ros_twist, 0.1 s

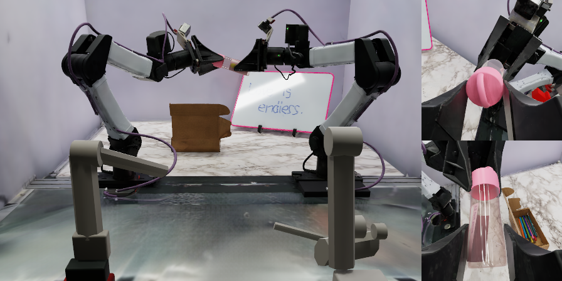R 197 -54 328, 21 98 1, 97 -20 -13, 43. L 210 20 346, 30 -93 21, -80 -13 58, 43. Camera -1078 50 461, 96 -1 -29, -1 -100 0

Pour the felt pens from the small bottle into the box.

right_twist: {linear: {x: -0.006, y: -0.002, z: 0.004}, angular: {x: -0.02, y: 0.02, z: 0.01}}
right_gripper: {position: 0.000}
left_twist: {linear: {x: -0.003, y: -0.002, z: 0.001}, angular: {x: -0.04, y: -0.04, z: 0.02}}
left_gripper: {position: 0.000}
